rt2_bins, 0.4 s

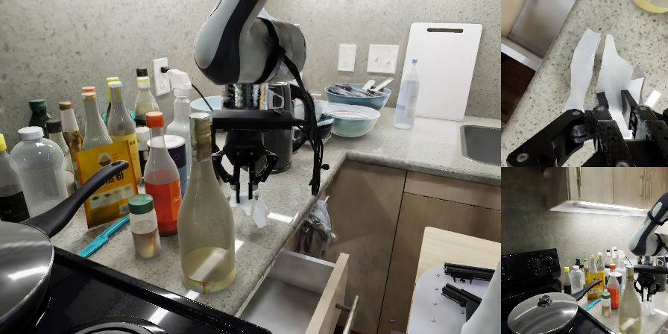R 466 -88 75, -8 17 -98, 85 53 2, 20. Camera 159 469 422, 43 -81 -41, -88 -47 0

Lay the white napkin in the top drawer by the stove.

0 96 132 124 139 107 181 254
